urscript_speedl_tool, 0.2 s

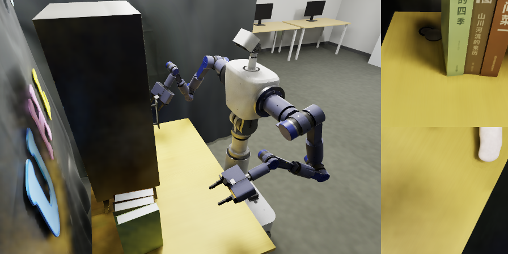R -252 804 1447, -53 83 -17, -72 -34 60, 82. L 110 799 657, -89 34 -31, -33 -1 94, 82. Camera 1071, 0 56 83, 100 0 0

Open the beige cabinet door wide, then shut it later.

speedl(in_tool([0.080, -0.050, -0.046, -0.04, 0.26, 0.10]), a=5) # right
rq_move(78) # right
speedl(in_tool([0.000, 0.000, 0.000, 0.00, 0.00, 0.00]), a=5) # left
rq_move(0) # left
